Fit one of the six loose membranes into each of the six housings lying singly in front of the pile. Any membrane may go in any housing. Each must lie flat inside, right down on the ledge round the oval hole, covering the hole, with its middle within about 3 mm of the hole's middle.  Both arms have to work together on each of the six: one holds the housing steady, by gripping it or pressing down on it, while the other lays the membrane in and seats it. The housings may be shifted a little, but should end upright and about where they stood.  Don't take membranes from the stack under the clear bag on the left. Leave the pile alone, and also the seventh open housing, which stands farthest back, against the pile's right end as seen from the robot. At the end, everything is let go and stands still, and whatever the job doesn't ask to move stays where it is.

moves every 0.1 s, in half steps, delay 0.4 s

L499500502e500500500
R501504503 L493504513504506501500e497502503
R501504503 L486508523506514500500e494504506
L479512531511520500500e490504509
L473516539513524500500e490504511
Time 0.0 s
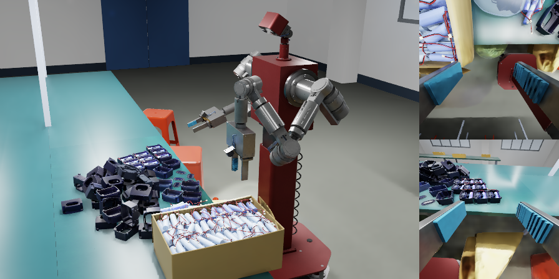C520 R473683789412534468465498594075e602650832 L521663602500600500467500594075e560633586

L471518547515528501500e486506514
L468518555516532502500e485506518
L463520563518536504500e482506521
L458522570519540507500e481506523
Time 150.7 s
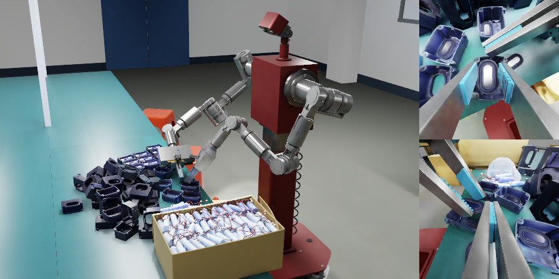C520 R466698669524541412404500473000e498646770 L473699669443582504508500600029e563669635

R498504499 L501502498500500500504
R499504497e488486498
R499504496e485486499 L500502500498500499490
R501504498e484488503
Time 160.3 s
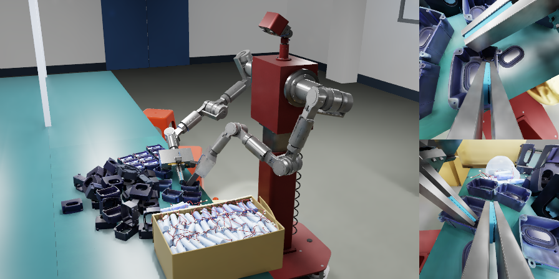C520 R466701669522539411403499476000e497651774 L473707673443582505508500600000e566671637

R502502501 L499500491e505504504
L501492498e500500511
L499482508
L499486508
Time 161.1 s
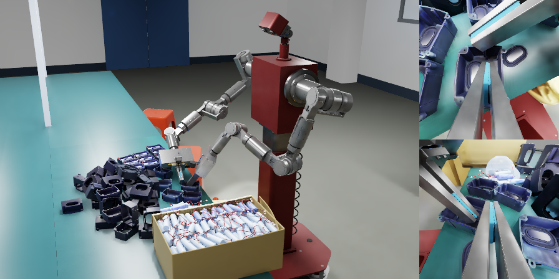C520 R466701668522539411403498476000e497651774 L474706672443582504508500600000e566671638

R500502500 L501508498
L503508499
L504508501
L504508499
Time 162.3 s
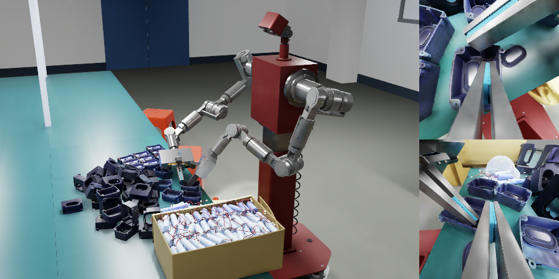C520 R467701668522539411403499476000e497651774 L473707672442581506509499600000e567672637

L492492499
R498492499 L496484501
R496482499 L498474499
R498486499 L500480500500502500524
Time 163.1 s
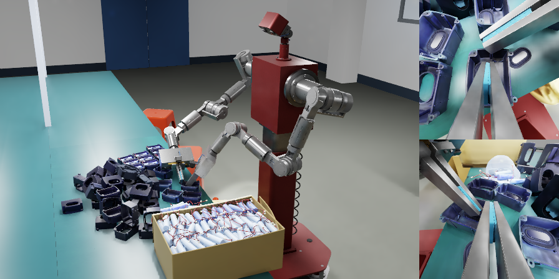C520 R466700668522540411403499476000e497651775 L473705669443582504508500600007e566671636

R500496500 L500494500
R500496500 L500496500
R498496499 L500496500
R499496497 L500494500
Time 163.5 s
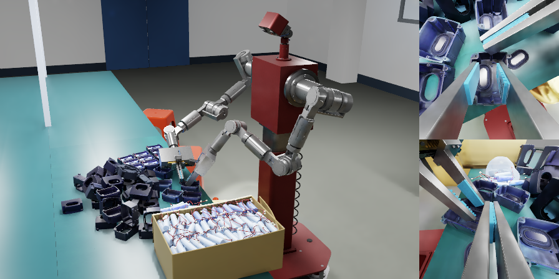C520 R466699669522540411403499476000e498652775 L473703668443582505508500600024e565670636

R501496498 L499494502
R500496500 L500494500
R500496500 L500494500
R500496500 L500496500
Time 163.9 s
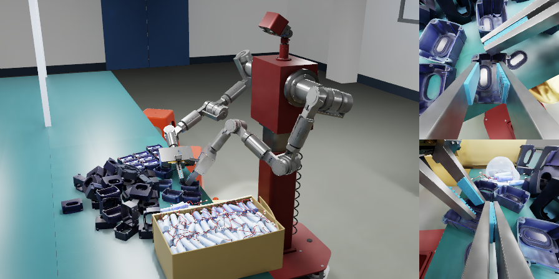C520 R466699669522540411403499476000e498652775 L473702668443582505508500600024e564670636

R500496500 L499496502
L500494500500500500518
L500494500500500500518
R500498500 L500494500500500500506
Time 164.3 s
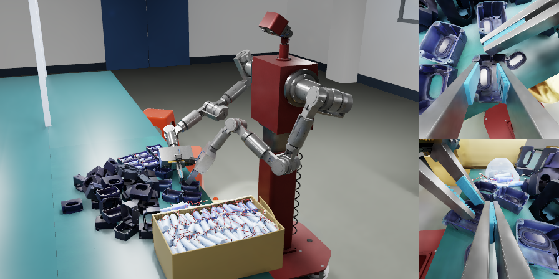C520 R466698668522540411403499476000e498652775 L473701668443582505508500600024e564670636

hold
hold
hold
hold
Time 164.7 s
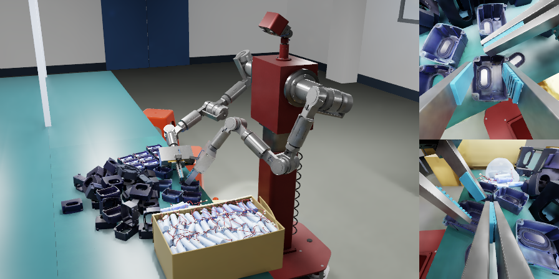C520 R466698668522540411403499476000e498652775 L473700668443582504508500600041e563669636

hold
R506494502500504500540 L499494502
R509490503498510499540 L499488502500502500500
R516498508496516499540 L496492505499510497500
R519504511497520497535 L493498508496516494500
R524506515498520495523 L490498516494524492500
R500500500500500500506 L500500500500500500500
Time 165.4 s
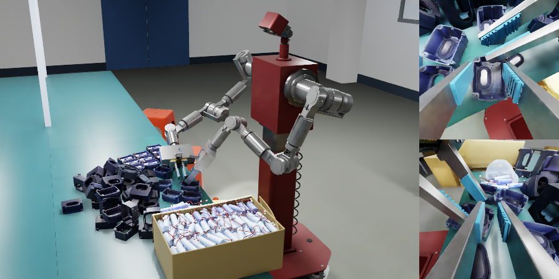C520 R466696669519539410402499479028e500655777 L473699669443582505509500600042e563669636

R500500500500500500500 L500500500500500500500
R510486489 L493496491497508501500
R504504495 L500498494
Re499498496 L499498496
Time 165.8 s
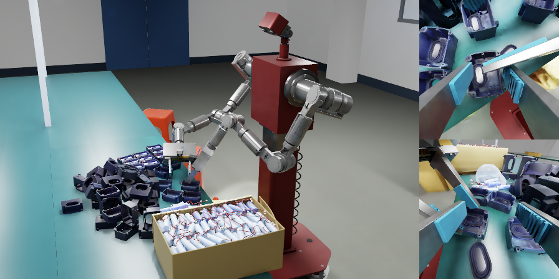C520 R465695670507537407400497492072e508665784 L475700671449586508521503598043e560667635

hold
hold
hold
R492496506
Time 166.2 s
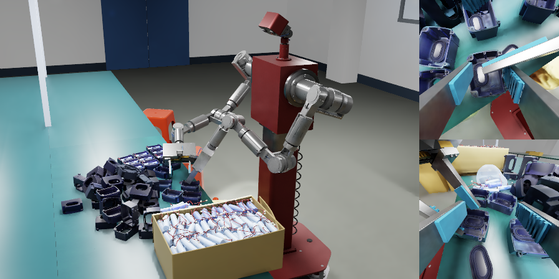C520 R465694669507536407400499492072e507664783 L475700670449586509523503597043e560667634

R483490511
R487490508
R488492515
R490492522
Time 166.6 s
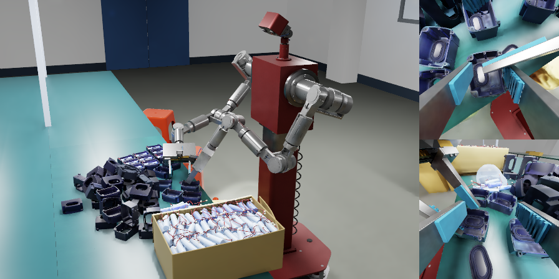C520 R465694669507536407400498492072e507664783 L475700670449586509523503597043e560667634

R491496518
R495498520
R498498525498504499500
R498500525
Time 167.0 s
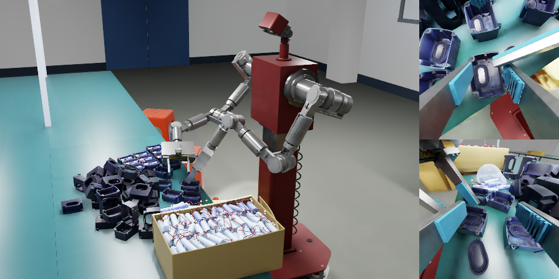C520 R463693672508537407400498490073e506664784 L474699670449585509522503597043e560667634

R504502525499508497500e512518538
R508502524497514497500e526528545
R512506521497512497500 Le494496492
R512506519495512496500 L498496506499506497500e487488489
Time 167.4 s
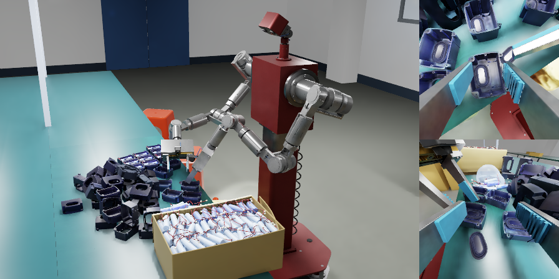C520 R463693677507537407400498491073e507666788 L474699670449585509522503597043e560667634

R517504519494516498500 L494492511497512497500
R519504519494518498500 L493490513498514495500
R518504521495518496500 L493492514496518492500
R515504522495520496500 L490494516496522492500
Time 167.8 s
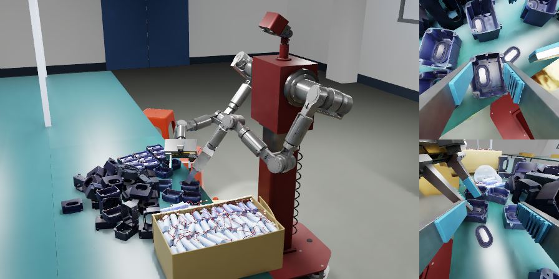C520 R464693681500534406400499500073e512671795 L474699670449585509523503597043e559666633

R514504520495518496500 L490496516496522494500
R517504519493518495500 L492498516496522494500
R519504519492518497500 L491498518496522492500
R519504519495518496500e549510524 L492498516496520492500
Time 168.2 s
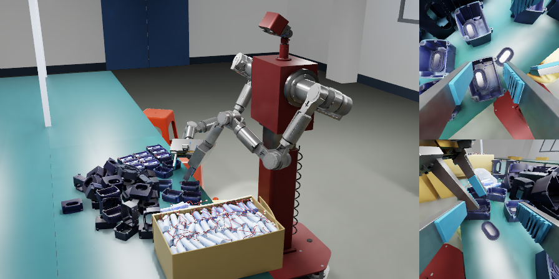C520 R468693685488530405401501513073e523676801 L473698673454588513535504593043e554662632

R517504519495518496500e547506523 L492498516496520492500e470464489
R519506519494516498500 L493498514496522492500e470460489
R519506519495516496500 L491496514496522494500
R511502512497510497500 L495498509499512497500
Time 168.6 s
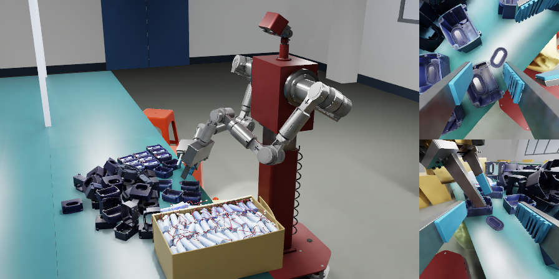C520 R472694690477527407403504525073e535680805 L471698676461591517551505586043e549656632

R509502510497510497500 L496498511499512496500
R511500510496512499500 L493500513496518492500
R515502512496512499500 L491498514496518494500
R510502508497508497500 L495498509497512497500
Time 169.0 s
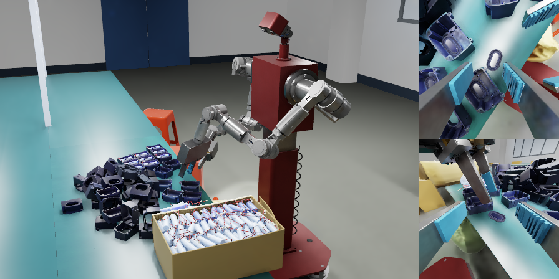C520 R475695693467524409407507536073e546680808 L469697679468593520563505577043e543649632

R505500504e502500511 L497498508498512495500e482468498
R501500503e495500513 L494498511498516495500e478458503
R501500504500504500500 L492498510498516495500
L494498511498514495500
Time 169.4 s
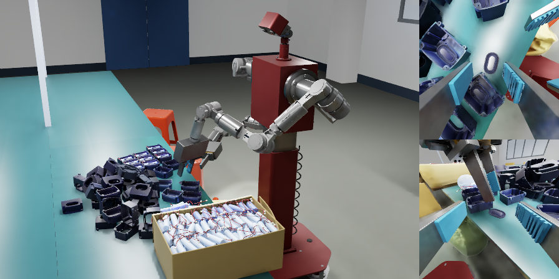C520 R477695695460523411410508542073e552680809 L468698681474594521572504570043e540645634

Re495500509 L495500509498512495500
Re490500511 L495502507499510497500
L498504506499508497500
L498504506499506497500
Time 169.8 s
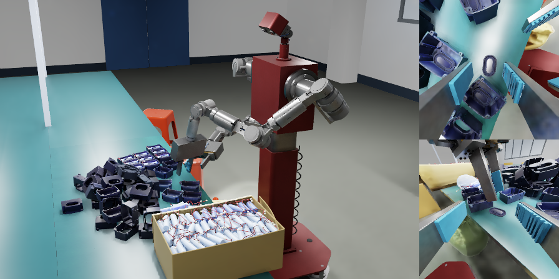C520 R478696696459523412411509544073e554680810 L467698683481596522580502560043e536637636

L497502503
L498504499
L501506498e496490494
L501504498e496490494
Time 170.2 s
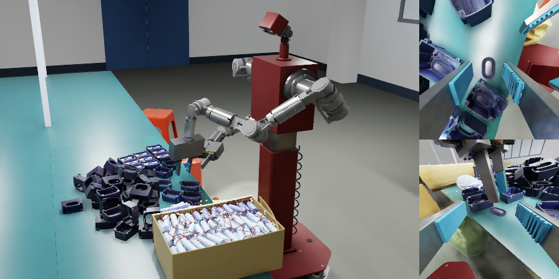C520 R478696696458523412411510545073e553680811 L467698685485597522584501554043e534633639

L499504496498500499500
L499506497
R500498500 L498504499
R498498499e491500507 L498504499
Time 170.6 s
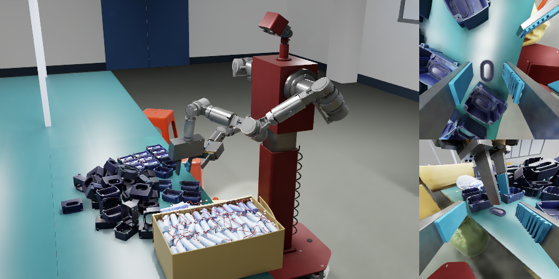C520 R478696696458523412411510545073e553680811 L467699686486596522585500552043e534632639

Re490500509 L501504498
L501504498
L499506497
L499506497
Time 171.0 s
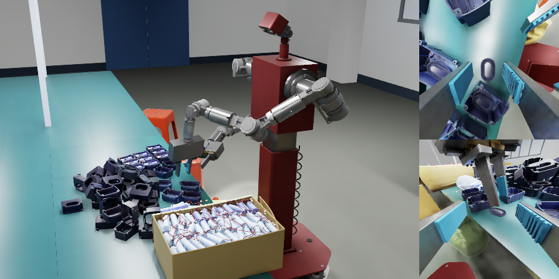C520 R478695696458522412411510545073e553680811 L467700686486597522585500553043e534631639

R499500502 L501506498
L501504498
hold
hold
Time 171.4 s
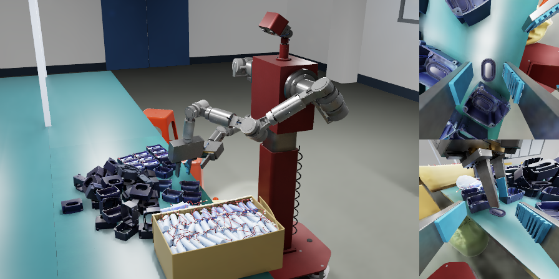C520 R478695696458522412411510545073e552680812 L466701686486597522585501553043e534632639

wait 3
R500502500 L497506503500502500500
L494512506
L496520501
R500502500 L499524497
L501518496
